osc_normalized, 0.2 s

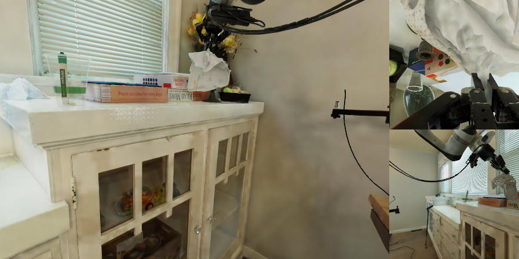R 714 -240 211, 43 -52 -74, 77 64 0, 9. Camera 396 509 63, 42 -89 -20, -90 -44 6

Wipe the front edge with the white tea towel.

[0.031, 0.040, -0.121, 0.000, 0.000, 0.000, 1.00]
